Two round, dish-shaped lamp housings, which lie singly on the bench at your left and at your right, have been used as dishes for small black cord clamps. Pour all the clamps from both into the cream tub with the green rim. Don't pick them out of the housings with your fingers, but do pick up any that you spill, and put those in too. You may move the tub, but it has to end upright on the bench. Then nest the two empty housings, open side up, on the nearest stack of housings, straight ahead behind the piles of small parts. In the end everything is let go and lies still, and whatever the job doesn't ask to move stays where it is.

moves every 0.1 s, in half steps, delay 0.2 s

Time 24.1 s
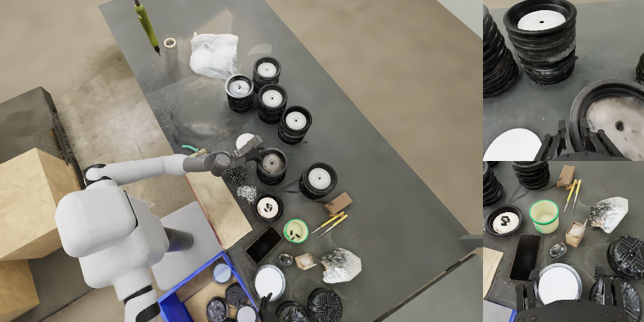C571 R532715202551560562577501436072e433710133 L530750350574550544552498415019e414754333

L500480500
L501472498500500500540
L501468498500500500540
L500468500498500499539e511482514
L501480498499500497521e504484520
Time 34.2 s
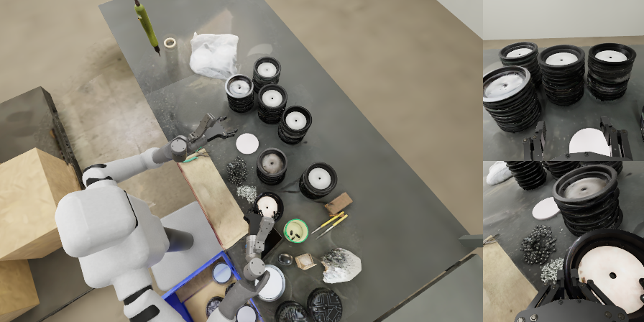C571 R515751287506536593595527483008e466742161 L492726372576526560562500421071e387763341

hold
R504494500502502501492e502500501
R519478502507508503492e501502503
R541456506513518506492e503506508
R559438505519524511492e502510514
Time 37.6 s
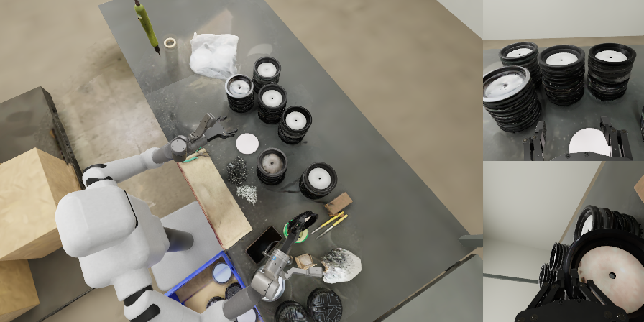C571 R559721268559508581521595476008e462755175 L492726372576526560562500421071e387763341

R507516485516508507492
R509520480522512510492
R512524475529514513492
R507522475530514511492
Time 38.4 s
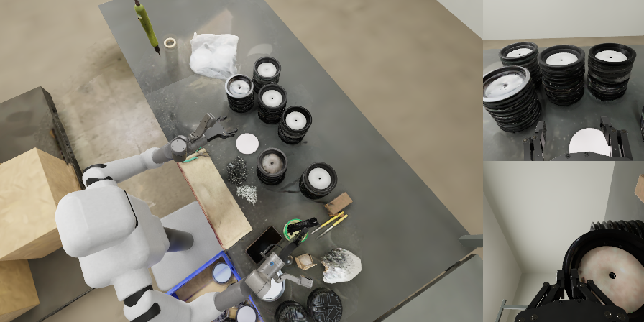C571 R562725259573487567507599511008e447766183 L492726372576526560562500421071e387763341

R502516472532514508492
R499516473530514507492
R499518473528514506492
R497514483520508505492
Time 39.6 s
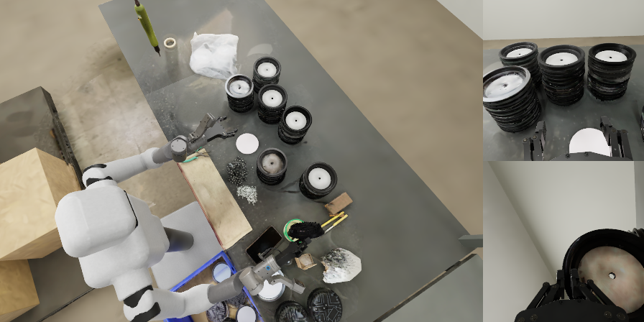C571 R563720252580477555504594533008e441770190 L492726372576526560562500421071e387763341

hold
R498498508499498497492e504500502
R494486532495496491492e513498506
R488468565489490482492e527496512
R475450598484482473492e543492517
R464440622479478464492e554488520
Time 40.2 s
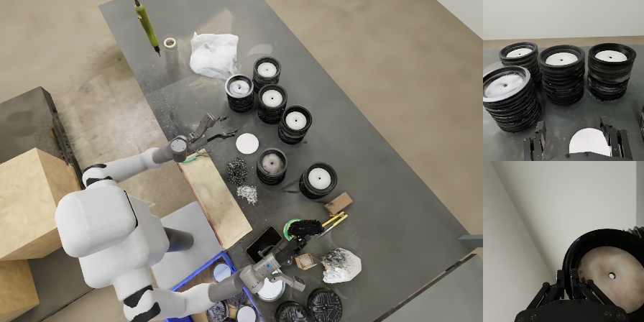C571 R562718258576474559509595529008e444769191 L492726372576526560562500421071e387763341

R445436644473474457492e563482525
R429438661469472453492e569476527
R410446668465468447492e574468530
R396462670460466442492e578460531
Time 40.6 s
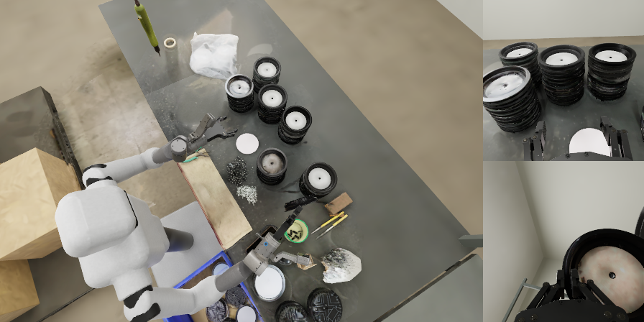C571 R551706287556468577534593514008e456765195 L492726372576526560562500421071e387763341

R390486663455466440493e578454531
R388512649451466438492e577446529
R398536627449468439492e573440527
R415560604446472440493e568436525
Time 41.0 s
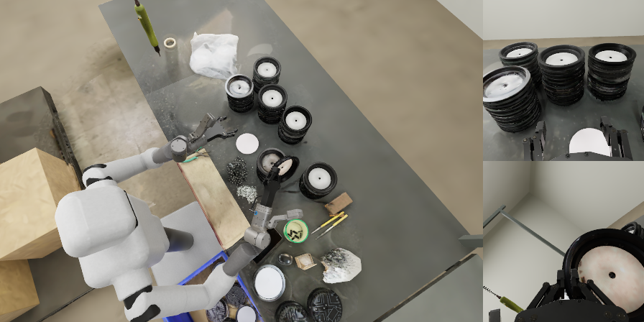C571 R528704321521480596570571499008e471756201 L492726372576526560562500421071e387763341

R440574578447478443493e561434521
R464584554445482446493e553434518
R489584530447488452493e548436515
R510574511453492459493e539440511
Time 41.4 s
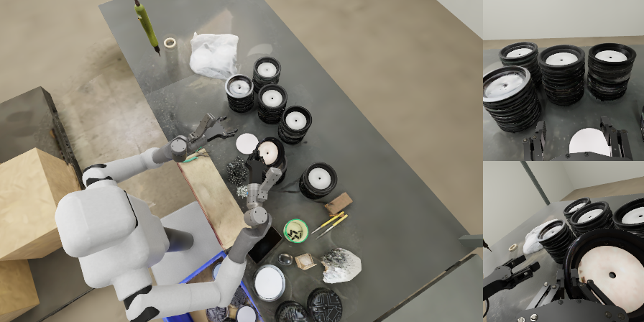C571 R514721338503517599594534492008e483744205 L492726372576526560562500421071e387763341

R525564498459496464493e532446508
R530550492468500470493e523456506
R527534490475500478493e515468505
R519518493485500489492e509480504
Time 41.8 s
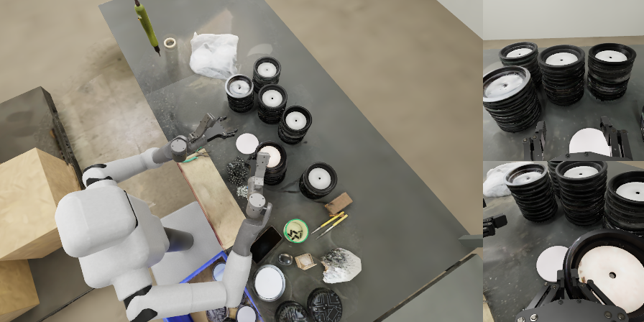C571 R518735338508545589599505489008e490734207 L492726372576526560562500421071e387763341

R510504498495502496492e504490502
hold
hold
hold
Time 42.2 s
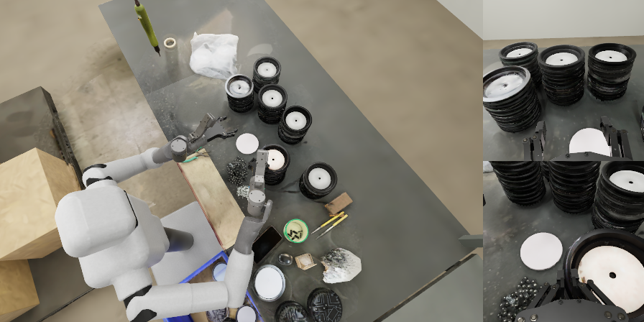C571 R520738337511550586599499488008e491731208 L492726372576526560562500421071e387763341

hold
R498522499
R498548499
R499548497
R501530498
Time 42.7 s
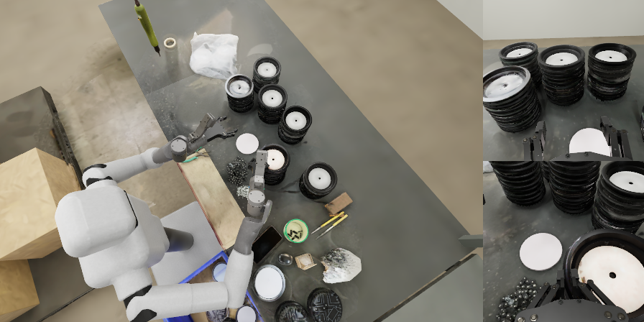C571 R520741338511549586599498488008e491732207 L492726372576526560562500421071e387763341

R502510501500500500514
R500508500500500500513
R500506500500500500510
R501506498
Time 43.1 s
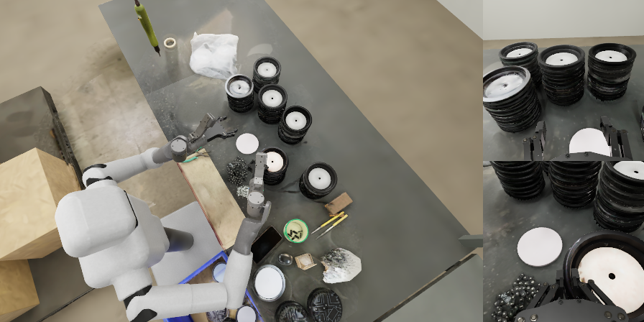C571 R520744338511549586599499488019e490733206 L492726372576526560562500421071e387763341

R501506498
R501506498
R500504500
R500492500
R500482500
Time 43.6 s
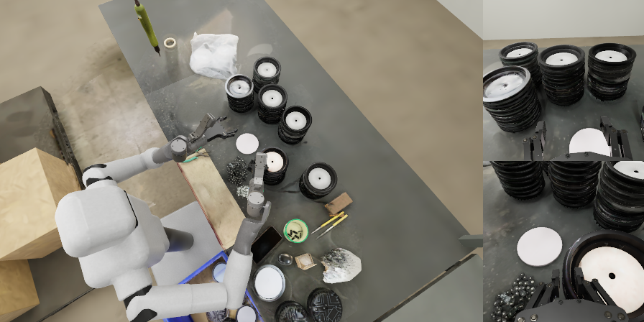C571 R520745337511549586599499488020e490733206 L492726372576526560562500421071e387763341

R499470497500500500540
R497462497500500500540
R496444465501500498539e512474468
R492426435503500499520e513468442
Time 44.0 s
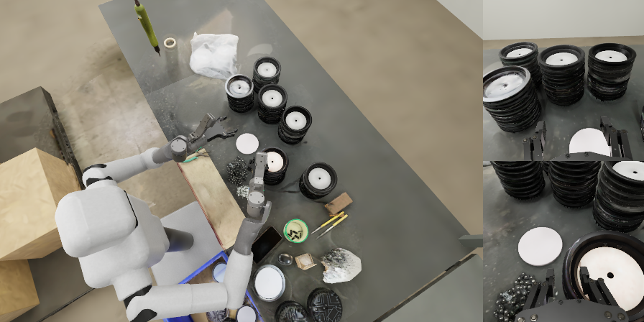C571 R520742337511551586599499488053e491732205 L492726372576526560562500421071e387763341

R502450453501502498508
R501480487
R497496501
R497498501
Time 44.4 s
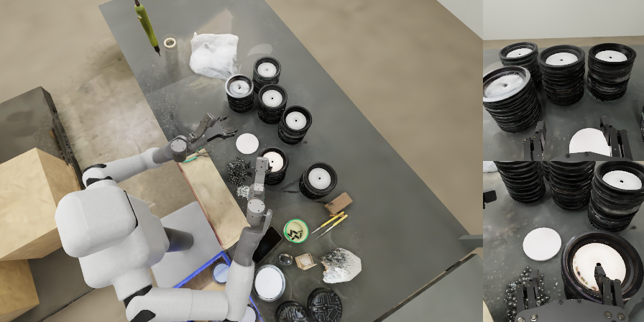C571 R520733328511550586599499487071e492728199 L492726372576526560562500421071e387763341

hold
R497496501
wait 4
R513508486496500498500e502494490
R543526449490502498500e504480462
R586548394479508497500e504466429
R615560344471512500500e497452406
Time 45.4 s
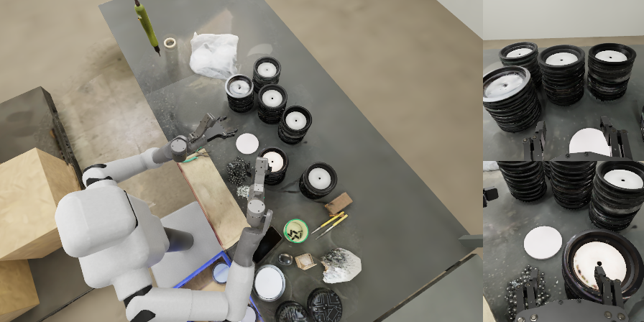C571 R522734324511552585599499488071e492726194 L492726372576526560562500421071e387763341

R621558307468516503500e487444395
R613548288469520506500e475444392
R590536293473520510500e467450404
R563524324481518509500e467460423
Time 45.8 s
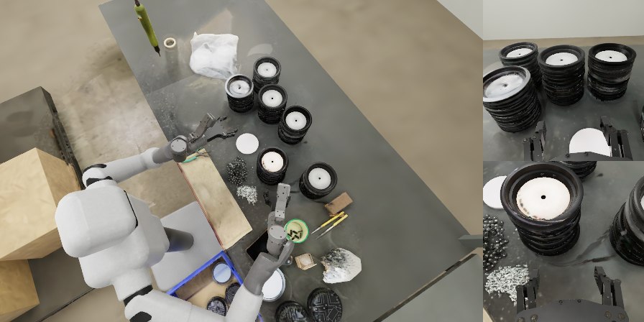C571 R544746288516569570598498480071e490717177 L492726372576526560562500421071e387763341

R536510387489514506500e476474452
R515504454495506502500e490490482
R504502491
hold
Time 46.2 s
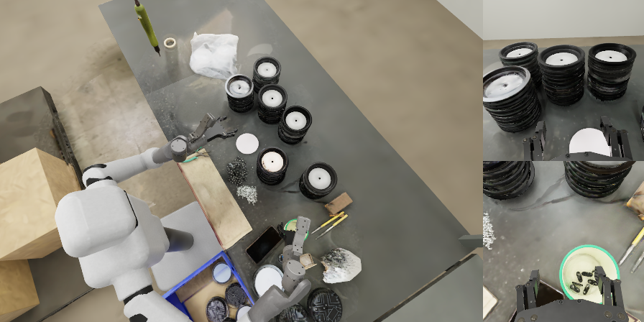C571 R552749263519577562596500471071e486711165 L492726372576526560562500421071e387763341

hold
hold
hold
hold
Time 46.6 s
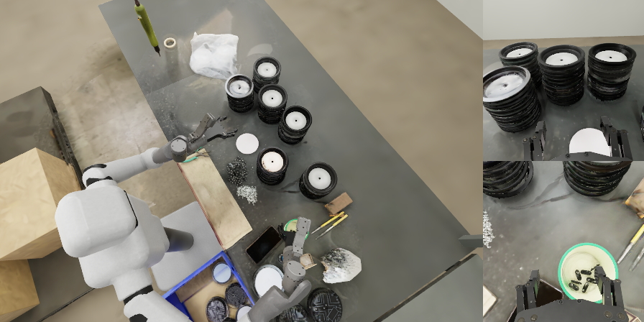C571 R552749263519577561596500471071e486711165 L492726372576526560562500421071e387763341

hold
hold
hold
hold
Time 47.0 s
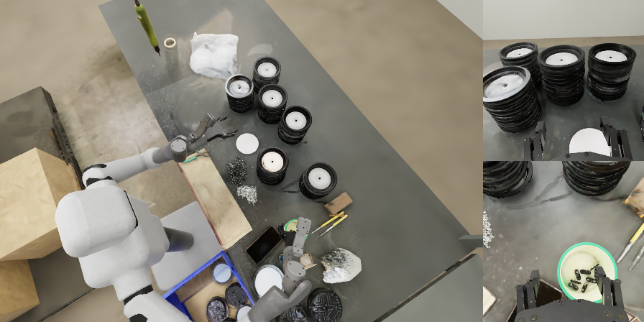C571 R552749263519577561596500471071e486711165 L492726372576526560562500421071e387763341

hold
hold
hold
hold
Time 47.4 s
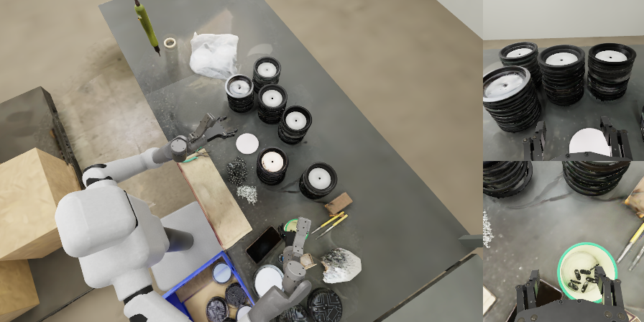C571 R552749263519577561596500471071e486711165 L492726372576526560562500421071e387763341

done
